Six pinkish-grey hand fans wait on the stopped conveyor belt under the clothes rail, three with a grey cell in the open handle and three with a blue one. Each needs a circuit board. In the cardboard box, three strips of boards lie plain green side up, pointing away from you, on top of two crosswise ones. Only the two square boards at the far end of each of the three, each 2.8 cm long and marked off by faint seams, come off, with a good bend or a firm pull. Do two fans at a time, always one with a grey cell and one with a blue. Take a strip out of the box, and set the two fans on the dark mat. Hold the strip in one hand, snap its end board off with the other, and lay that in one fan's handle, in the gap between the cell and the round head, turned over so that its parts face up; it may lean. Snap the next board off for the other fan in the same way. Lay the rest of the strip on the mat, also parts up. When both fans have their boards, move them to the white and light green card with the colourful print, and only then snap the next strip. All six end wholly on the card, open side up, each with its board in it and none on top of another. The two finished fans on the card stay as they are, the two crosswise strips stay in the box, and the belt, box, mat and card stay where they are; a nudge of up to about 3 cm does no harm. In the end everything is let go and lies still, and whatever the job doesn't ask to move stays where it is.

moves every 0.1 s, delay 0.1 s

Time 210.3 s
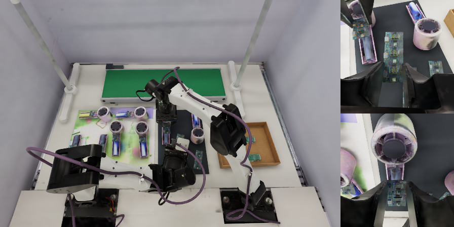C559 R498696357500598518600500504027 L511691327521527594598501478028

L495504494497501501490
L491508488494501501490
L483516479490500502490
L479521473488501502490
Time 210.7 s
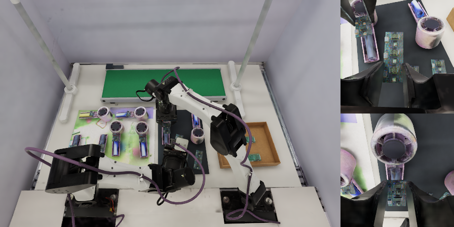C559 R498696357500598518600500504027 L509692326520529594598501479028

L478525471487501503490
L481522477490501503490
L482524483492500503490
L484525487495500503490
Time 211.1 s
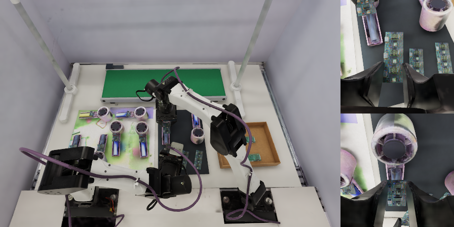C559 R498696357499598518600500504027 L506696320520537590598499478028

L485526489496500503490
L485527490497500504490
L485527491497501505490
L485527492498501506490
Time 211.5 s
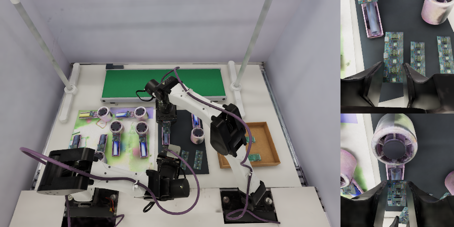C559 R498696357499598518600500504027 L504698317521539590598496479028

L485527493498501506490
L487526494498501506490
L488526495499501506490
L489524496499501505490
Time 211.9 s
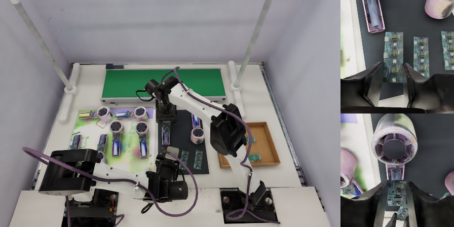C559 R498696357499598518600500504027 L503701316520540589598497479028

L490521496499501505490
L491518496499501504490
L492515496499501504490
L492515496499501504490
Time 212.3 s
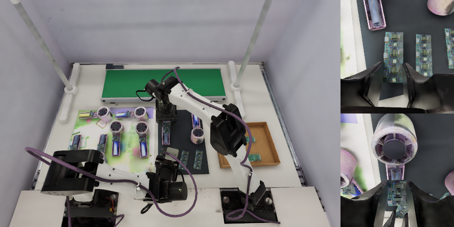C559 R498696357499598518600500504027 L502702316520541589598497480028

L492515497499501505490
L492514497499501504490
L494510498499501503490
L497504499
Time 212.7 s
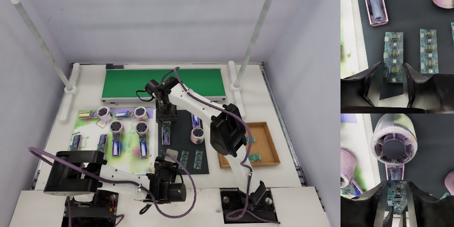C559 R498696357500598518600500504027 L500706315519542589598501479028

hold
hold
hold
hold
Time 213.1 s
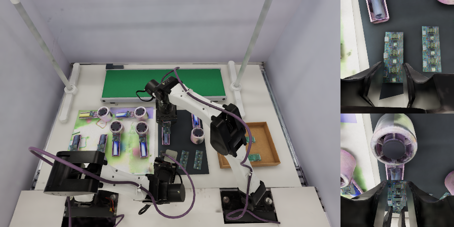C559 R498696357500598518600500504027 L500707315519543588598500479028

hold
L500501500
L500503500
L500505500
L500507500
L499506500501500501514
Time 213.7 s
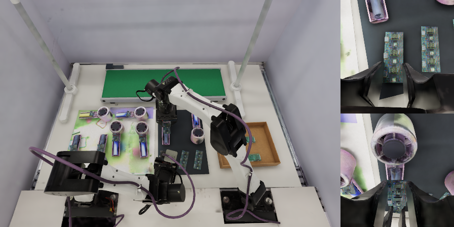C559 R498696357500598518600500504027 L501707315519542588598500479028

L499504500501500501506
L499502500501500500505
hold
L499501501
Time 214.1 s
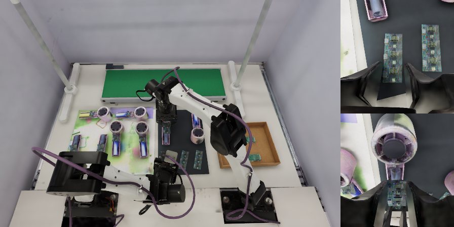C559 R498696357499598518600500504027 L501708315520542588598500478034

hold
hold
L499501501501500501517
L499500501501500501517
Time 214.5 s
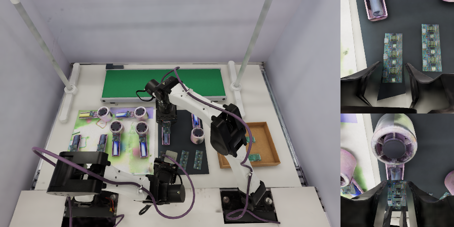C559 R498696357499598518600500504027 L501708315520542588598500478037

L499500501501500501513
hold
hold
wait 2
R509496499501504499490 L499495500
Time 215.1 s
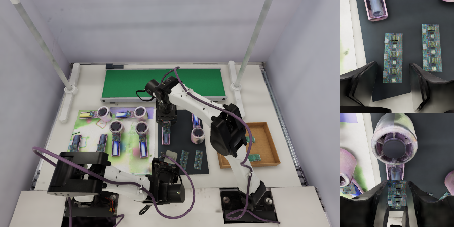C559 R498696357499598518600500504027 L501708315520542589598500478050

R517491499503508499490 L499490500
R529483498505513499490 L499481501
R536476501508517500490 L500471502
R538475506510519499490 L501465502
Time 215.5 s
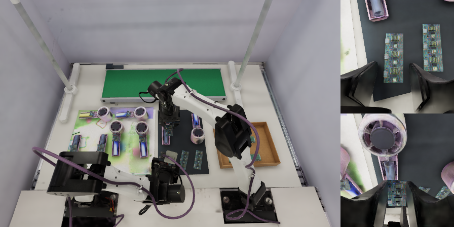C559 R504693353501598518600500497027 L499707315519542589598503478050

R533480508510517499490 L510458512504499497500
R527487509508515498490 L517456522507499496500
R522495507506512497490 L518458528509499496500
R515500507504509496490 L521458536512499495500
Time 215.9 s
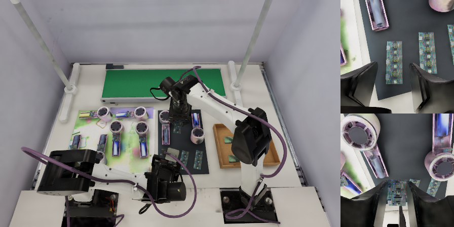C559 R512686353502597524599502483027 L501700318520540590597505477050

R510502508504506496490 L525457537513499492500
R506502507503504497490 L526458535513499491500
R506502507503503497490 L523462531512499491500
R505502506503502497490 L519467526510499493500
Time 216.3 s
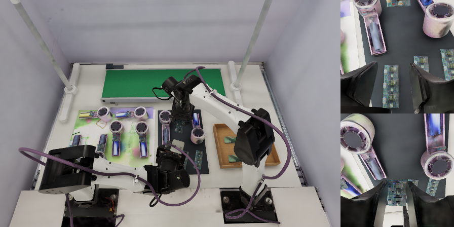C559 R514685353504597525598502480027 L506694325521531593597504476050

R505502506503502497490 L514475519507499494500
R505502506502502497490 L512480517506499495500
R503501505 L511481515505499495500
R502502503 L510483516505498495500
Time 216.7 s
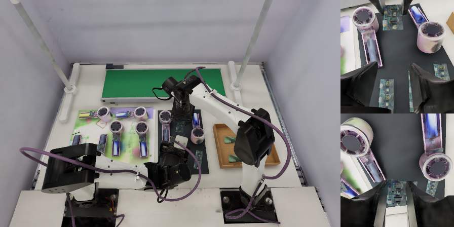C559 R515685355506596527598500478027 L510689330523524594597504476050

R501501502 L509483515504498495500
L509483515504498494500
L509482515504499494500
L509482515504499494500
